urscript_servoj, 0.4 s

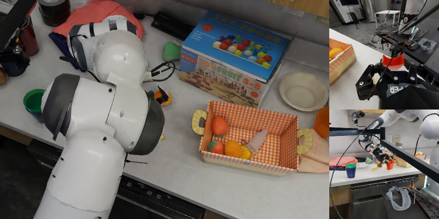R joints 14 53 29 -82 -30 68 0, 418 206 86, -53 -67 -52, -78 63 -2, 73. Camera 66 -216 1060, 42 36 -84, 66 -76 0
servoj([0.2385, 0.9181, 0.5042, -1.4234, -0.5313, 1.1909, 0.0032])
rq_move(42)

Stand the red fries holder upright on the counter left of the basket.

servoj([0.2564, 0.9697, 0.4979, -1.3741, -0.5395, 1.1812, -0.0124])
rq_move(161)
